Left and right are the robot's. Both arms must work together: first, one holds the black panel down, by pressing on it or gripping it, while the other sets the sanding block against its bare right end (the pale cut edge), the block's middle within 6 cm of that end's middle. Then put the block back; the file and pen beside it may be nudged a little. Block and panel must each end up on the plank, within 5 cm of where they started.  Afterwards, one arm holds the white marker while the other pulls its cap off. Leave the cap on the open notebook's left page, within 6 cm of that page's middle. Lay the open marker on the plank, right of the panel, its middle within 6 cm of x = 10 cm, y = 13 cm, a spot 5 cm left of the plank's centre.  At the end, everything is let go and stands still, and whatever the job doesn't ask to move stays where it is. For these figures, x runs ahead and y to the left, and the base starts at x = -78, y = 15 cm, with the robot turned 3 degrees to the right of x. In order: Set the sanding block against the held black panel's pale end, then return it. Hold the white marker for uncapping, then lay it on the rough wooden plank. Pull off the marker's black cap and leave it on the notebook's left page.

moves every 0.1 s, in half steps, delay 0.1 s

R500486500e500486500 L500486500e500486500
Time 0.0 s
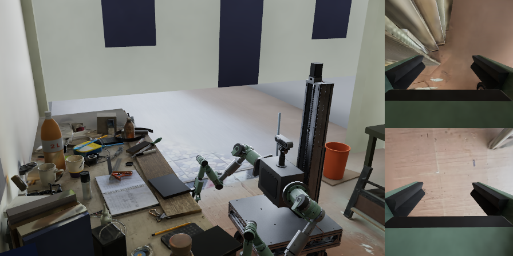C520 R502865823477597494472499596077e554845858 L566859603496600499468500595077e614836601 E500500

R497472497e499472497 L501474498e503472499
R495464496e507462498 L499468497e508464502
R497462497e509458499 L501464498e507460504
R497462497e503462499 L500464500e504462501
R499464496e501464498 L500464500e503464499
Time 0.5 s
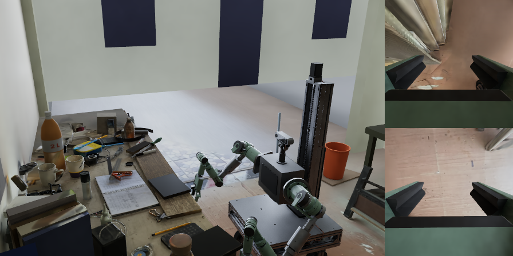C520 R502859823478597494472499596077e553839858 L566852603496600499468500595077e614830601 E500500

R497464495e507462498 L500466500e507462504
R497462497e507458498 L501464498e507460504
R497462497e503462497 L501464498e504462501
R497462495e499464496 L501466498e503464499
R495464496e507460498 L498468499e507464504
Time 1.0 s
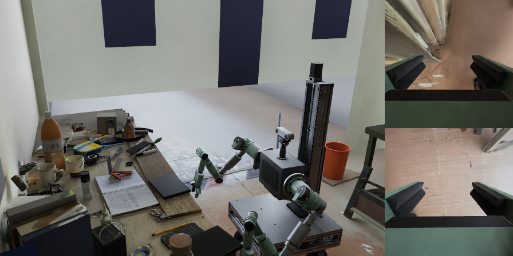C520 R503850823478597494472499596077e553831858 L566843603496600499468500595077e613822601 E500500

R497462497e509458499 L501464498e508460502
R499462497e504462499 L501464498e504462501
R499464496e501464498 L500464500e502464501
R495464494e507460498 L498466499e508462502
R497462497e507458498 L501464498e510460503
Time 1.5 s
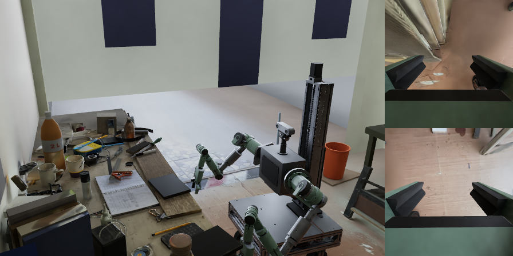C520 R502841823478597494472499596077e553822858 L566835603496600499468500595077e613813601 E500500

R497462497e503462497 L501464498e506462502
R497462497e501464496 L501466498e504464501
R497464495e507460498 L500468500e507464504
R497462495e509458499 L500462500e507460504
R497462497e503460497 L501464498e506462502
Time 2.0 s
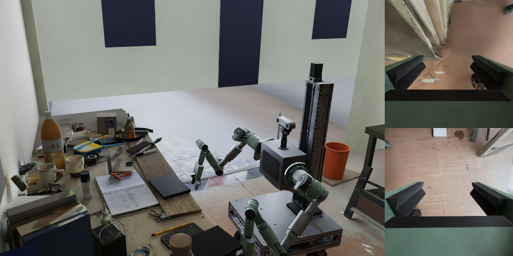C520 R502832823478597494472499596077e553813858 L566826603496600499468500595077e614804601 E500500

R497462497e501464498 L501464498e503464499
R497464497e507460498 L500466500e508462502
R497462497e507458498 L500464500e508460502
R497462497e503462497 L500466500e506462502
R497462495e499464497 L501466498e502464501
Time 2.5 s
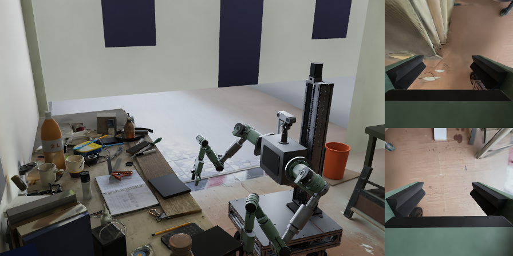C520 R502824824478597494472499596077e553804858 L567817603496600499468500595077e614795601 E500500

R495464494e507460498 L498466499e507462504
R497460497e509458499 L501464498e508458502
R499462497e505460497 L501464498e506462502
R497462497e501464498 L501464498e502464501
R497464495e499464497 L501464498e503464499
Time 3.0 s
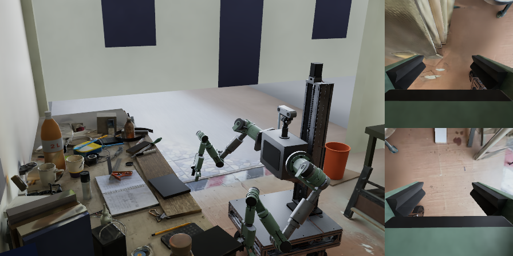C520 R502815823478597494472499596077e554795858 L566808603496600499468500595077e614786601 E500500

R497466495e507462498 L500468500e508464502
R497462497e507458498 L501464498e508460502
R497462497e501462498 L501464498e504462501
R497462495e499464496 L500466500e502464501
R497464497e507460498 L498468499e507462504
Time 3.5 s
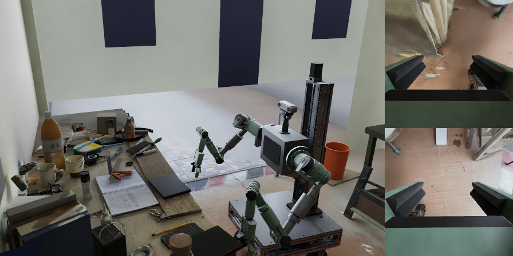C520 R503806823478597494472499596077e553787858 L566800603496600499468500595077e613778601 E500500

R497462497e509458499 L501464498e508460502
R497462497e503460497 L503464499e504462501
R497462495e499464497 L500464500e502464501
R497462495e499464497 L501466498e503464499
R497464497e507462498 L499466497e508462502
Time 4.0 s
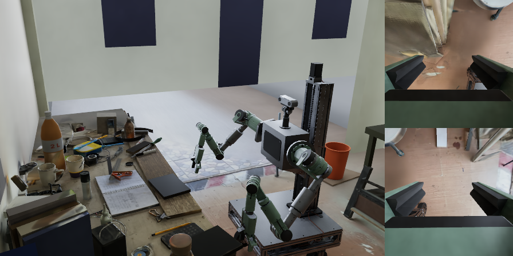C520 R503798823478597494472499596077e553778858 L566791603496600499468500595077e613769601 E500500

R499462497e509458499 L501464498e507460504
R497462497e503462497 L500464500e504462501
R497462497e499464496 L500464500e503464499
R495464496e507460498 L500466500e507462504
R497462495e509458499 L501464498e509460505
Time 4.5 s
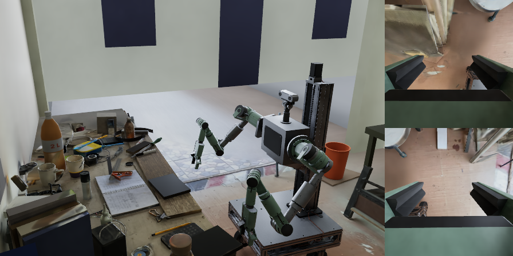C520 R502789823478597494472499596077e553770858 L566782603496600499468500595077e613760601 E500500

R497462495e503462499 L501464498e506462502
R497462497e499464497 L501466498e503464499
R497464497e507462498 L498468499e508464502
R499462496e509458499 L501464498e508460502
R497462497e503462499 L501464498e504462501
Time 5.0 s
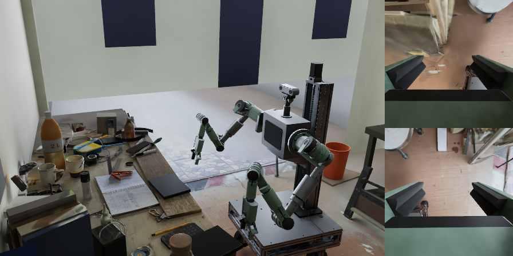C520 R502780824478597494472499596077e553760858 L566773603496600499468500595077e614751601 E500500

R497464497e499464497 L500464500e502464501
R497464495e507462498 L500466500e507464504
R497460495e507458498 L501464498e508460502
R497462497e501462498 L501464498e504462499
R495464496e509460497 L498466499e507462504
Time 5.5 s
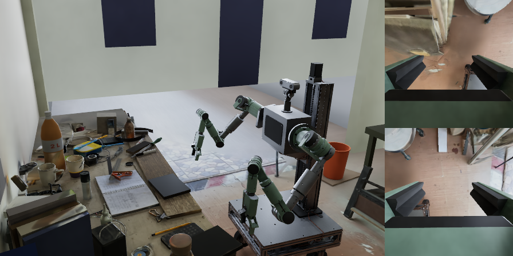C520 R503771823478597494472499596077e553752858 L566765603496600499468500595077e613743601 E500500

R497462497e511458499 L501464498e509460505
R497474497e504472499 L500476500e506474502
R499490496e501490498 L500492500e504490499
R497498495e501498496 Le504500499
R497498497e501498496 Le504500501
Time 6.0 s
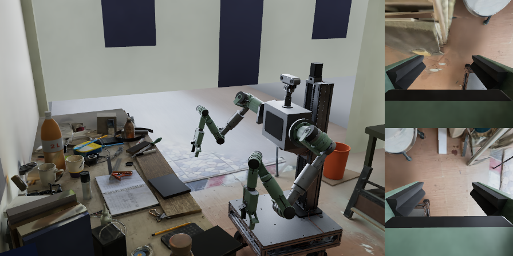C520 R502765824477597494472499596077e553745858 L566759603496600499468500595077e614736601 E500500

R497496497e501498498 Le502500501
R497496497e501498498 Le503500499
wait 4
R500486500e500486500 L500484500e500484500
R500472500e500472500 L500470500e500472500
R501466498e508462500 L500466500e505462504
R500462500e508458500 L500464500e507460504
R500464500e504462499 L501464498e504462501
R501466498e511460499 L500466500e507460504
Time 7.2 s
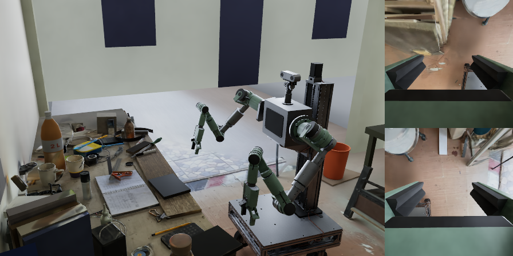C520 R502759823478597494472499596077e552740857 L566752603496600499468500595077e613730601 E500500

R500464500e512458502 L500464500e507458504
R499464502e506460502 L500464500e503460503
R500464500e502462501 L500464500e502464501
R501464498e508460500 L500464500e505462504
R500462500e508458500 L500462500e507460504
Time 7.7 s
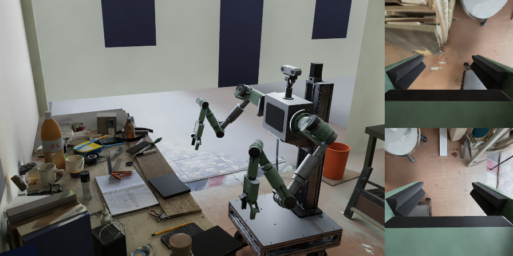C520 R502750823477597494472499596077e552731857 L566743603496600499468500595077e613722601 E500500

R499464502e504462499 L500464500e504462501
R500466500e513460500 L501466498e509462505
R500464500e512456502 L501464498e509460505
R500464500e506460502 L500464500e506462502
R500464500e500462500 L500464500e502464501
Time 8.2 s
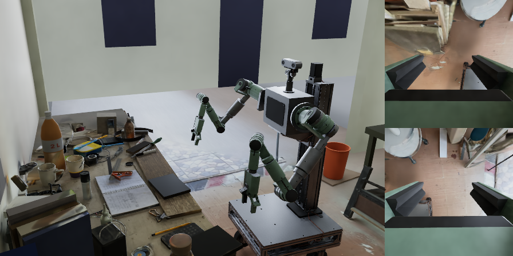C520 R502741823477597494472499596077e553722858 L566735603496600499467500595077e614712601 E500500

R499464497e508462500 L500466500e505462504
R498462499e506458500 L502464501e507460504
R502464501e504462501 L500464500e504462501
R501466498e511460499 L498466499e505462504
R500462500e510458501 L500464500e507458504
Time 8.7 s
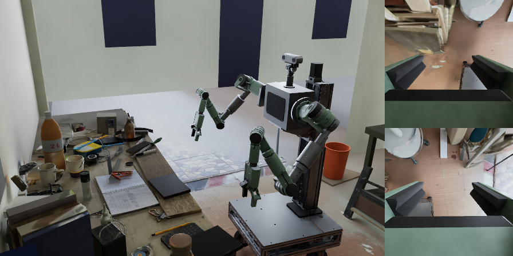C520 R502732823477597494472499596077e552713857 L566726603496600499468500595077e613704601 E500500

R499464502e506460502 L502464501e503462503
R498466499e513460500 L499466502e506460506
R500464500e513456500 L500462500e509458505
R502464501e508460500 L500464500e505460504
R500464500e502462501 L500464500e502464501
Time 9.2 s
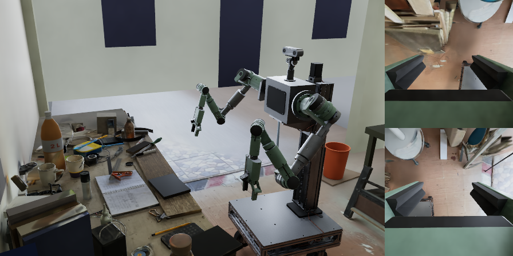C520 R502724823477597494472499596077e553704858 L566717603496600499467500595077e614695601 E500500

R498464499e506460502 L500466500e505462504
R500462500e508458500 L500464500e507460504
R500464500e504462499 L500464500e502462501
R500466500e510460501 L500464500e507460504
R500462500e512458502 L500462500e507458504
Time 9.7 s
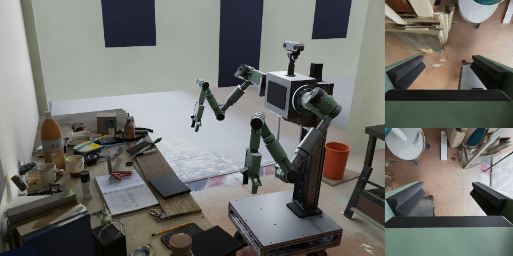C520 R502715823477597494472499596077e552696857 L566709603496600499468500595077e613687601 E500500

R500464500e506460502 L500464500e503462503
R499466497e512460502 L500466500e508460507
R499462502e514456502 L500464500e509458505
R500464500e508460500 L500464500e505460504
R500464500e503462499 L500464500e502462501
